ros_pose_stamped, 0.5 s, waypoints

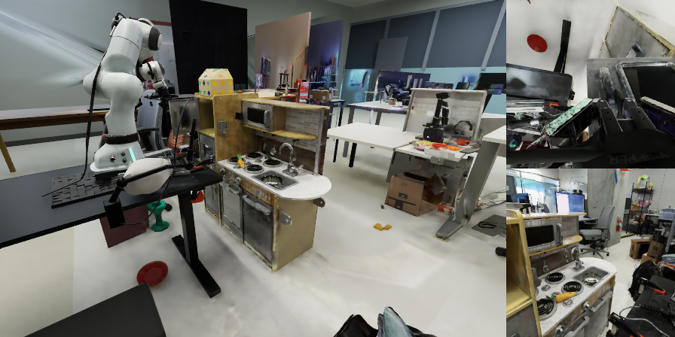R 367 480 339, 17 -40 -90, 94 33 3, 20. Camera -111 -1161 590, 53 76 -38, 82 -58 0
pose: {position: {x: 0.3671, y: 0.4801, z: 0.3387}, orientation: {x: 0.565, y: 0.794, z: -0.117, w: 0.191}}
gripper: {position: 0.0205}

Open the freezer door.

pose: {position: {x: 0.3607, y: 0.4940, z: 0.3388}, orientation: {x: 0.591, y: 0.777, z: -0.132, w: 0.172}}
gripper: {position: 0.0000}
